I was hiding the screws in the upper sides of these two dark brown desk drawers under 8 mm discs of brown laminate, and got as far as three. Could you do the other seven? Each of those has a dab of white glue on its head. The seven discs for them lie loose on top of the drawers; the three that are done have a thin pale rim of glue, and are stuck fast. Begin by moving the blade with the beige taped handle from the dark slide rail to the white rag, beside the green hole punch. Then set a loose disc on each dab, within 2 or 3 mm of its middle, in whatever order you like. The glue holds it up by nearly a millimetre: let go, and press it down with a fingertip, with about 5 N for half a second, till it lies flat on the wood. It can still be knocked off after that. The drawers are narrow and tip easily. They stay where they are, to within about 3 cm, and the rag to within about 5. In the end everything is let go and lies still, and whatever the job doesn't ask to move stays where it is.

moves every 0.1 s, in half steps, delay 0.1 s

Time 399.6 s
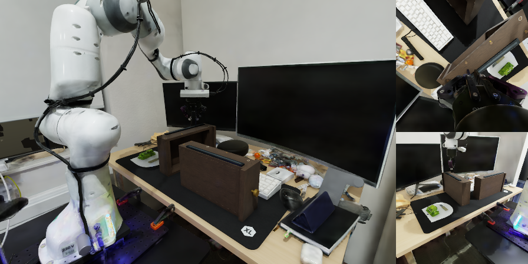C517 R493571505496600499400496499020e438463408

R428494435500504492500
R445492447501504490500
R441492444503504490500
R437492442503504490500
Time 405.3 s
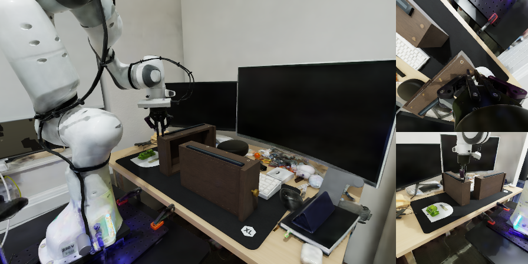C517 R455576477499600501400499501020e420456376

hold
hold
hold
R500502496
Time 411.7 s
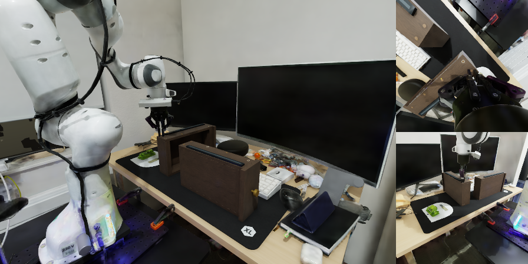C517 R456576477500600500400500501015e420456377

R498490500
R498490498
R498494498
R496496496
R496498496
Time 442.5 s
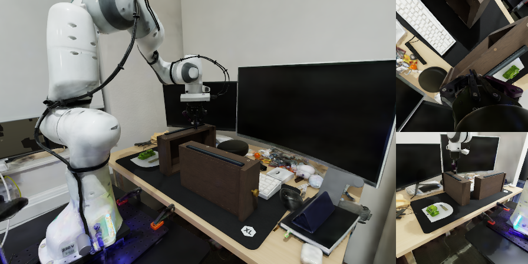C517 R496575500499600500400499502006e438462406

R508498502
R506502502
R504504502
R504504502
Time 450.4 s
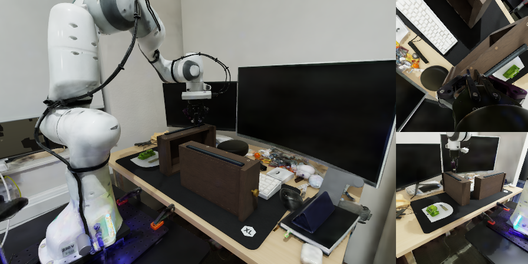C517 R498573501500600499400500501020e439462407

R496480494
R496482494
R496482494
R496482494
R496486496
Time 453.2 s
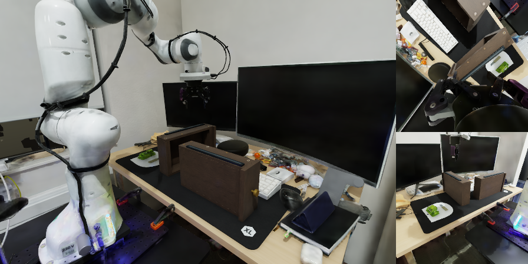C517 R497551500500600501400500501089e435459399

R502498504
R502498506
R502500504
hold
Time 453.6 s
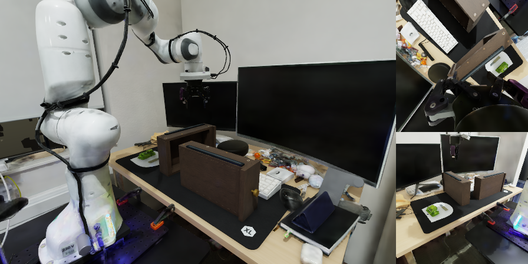C517 R497551500500600500400500501089e435459400

hold
hold
hold
hold
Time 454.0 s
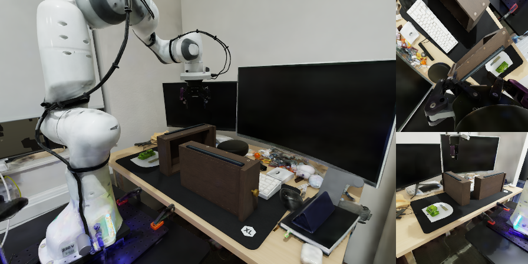C517 R498551500499600500400499501089e435460400

hold
hold
hold
hold
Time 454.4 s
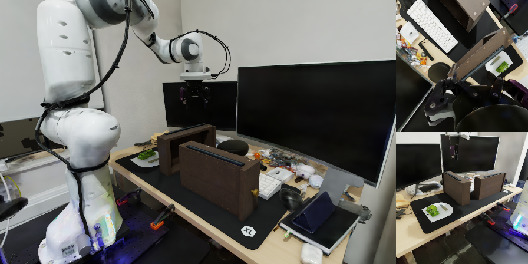C517 R498551500499600500400499501089e435460400

hold
hold
hold
hold
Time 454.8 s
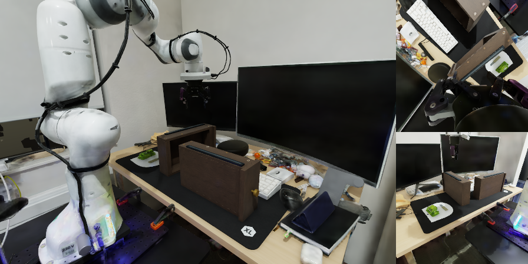C517 R498551500499600500400499501089e435460400

hold
hold
hold
hold
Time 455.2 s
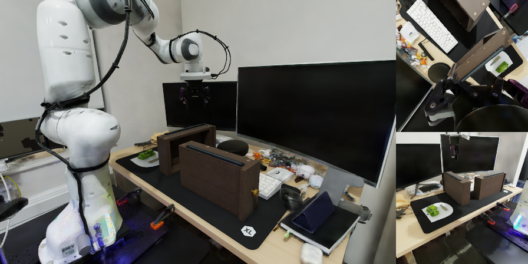C517 R498551500499600500400499501089e435460400

done
